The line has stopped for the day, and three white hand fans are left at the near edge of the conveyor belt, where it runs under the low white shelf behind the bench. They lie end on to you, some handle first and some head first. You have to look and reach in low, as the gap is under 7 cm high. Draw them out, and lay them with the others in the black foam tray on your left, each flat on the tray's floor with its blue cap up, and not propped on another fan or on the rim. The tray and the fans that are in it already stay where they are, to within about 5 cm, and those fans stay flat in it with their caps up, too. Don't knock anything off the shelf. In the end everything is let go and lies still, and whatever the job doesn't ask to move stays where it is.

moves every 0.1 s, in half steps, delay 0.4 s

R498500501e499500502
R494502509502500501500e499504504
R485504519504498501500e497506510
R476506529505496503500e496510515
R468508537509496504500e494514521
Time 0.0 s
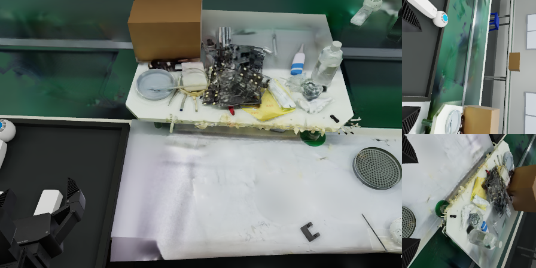C557 R605630321446558560573497569094e634634216 L429634307478529593597500523095e463662191

R459510545511494505500e492516523
R447510550511494507500e492518529
R440510556512494509500e491518535
R429508558514494510500e488520538
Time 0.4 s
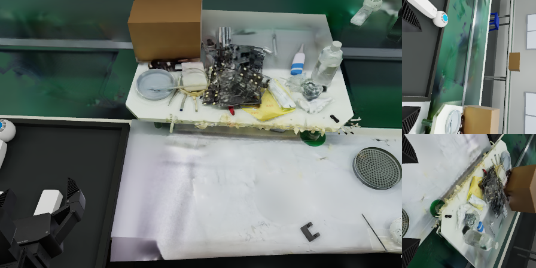C557 R602631326445556562572495569094e634636219 L429634307478529593597500523095e463662191

R420508562514494510500e487522542
R407502562515494512500e485520548
R397500560515494514500e483520549
R390500556515496514500e481520549
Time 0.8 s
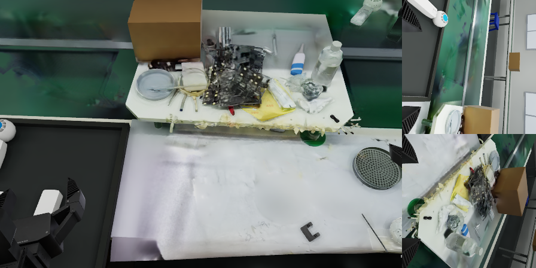C557 R592633337440547565570492571094e632639224 L429634307478529593597500523095e463662191

R383496552515496514500e480518551
R376494546514496516500e480516553
R374494539512498518500e477514554
R372496530509500519500e476512552
